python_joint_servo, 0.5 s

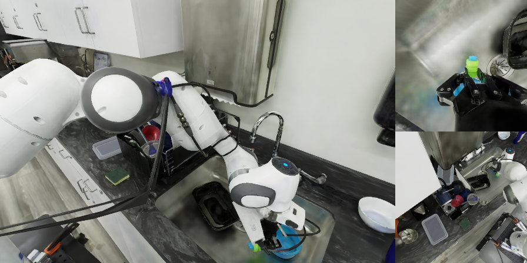R joints -19 59 -23 -92 34 142 -16, 499 -425 63, -2 3 -100, 71 70 0, 33. Camera 67 -451 742, 72 46 -51, 52 -85 -3
arm.servo_j([-0.340, 1.032, -0.397, -1.612, 0.598, 2.481, -0.275])
arm.gripper.move(0.033)

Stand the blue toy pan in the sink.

arm.servo_j([-0.352, 1.057, -0.386, -1.588, 0.615, 2.503, -0.279])
arm.gripper.move(0.052)
